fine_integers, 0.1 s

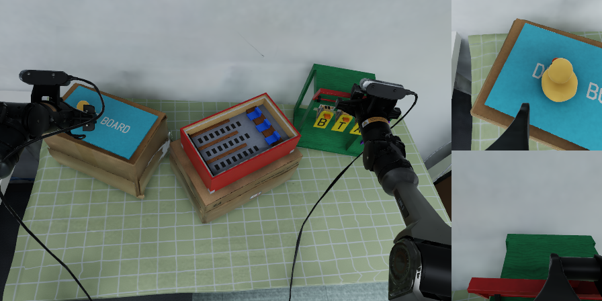R 519 -381 301, 96 -14 -23, -14 -99 -1, 30. L 430 301 252, 62 1 -78, 1 -100 0, 80. Camera 5 2 849, 51 -7 -86, 1 -100 9
51949,-38112,30114,23995,-1767,18907,3007,43038,30068,25246,-29615,-121,-10293,7971

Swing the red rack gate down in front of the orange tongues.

49229,-37891,28701,24041,-1882,18764,2540,43020,30056,25253,-29621,-122,-10291,8018
